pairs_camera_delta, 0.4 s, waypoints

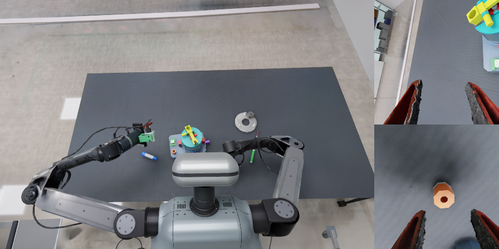R 193 214 1136, -3 43 90, -86 44 -24, 39. L -171 18 948, 53 -36 77, 15 93 33, 41. Camera 1189, -2 -40 -92

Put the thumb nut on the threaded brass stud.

R: position x=+0 y=+0 z=+0 rotation rx=+0.0 ry=-0.1 rz=+0.0 grip=+1 | L: position x=-74 y=+10 z=+125 rotation rx=-20.0 ry=-11.6 rz=+6.9 grip=+1
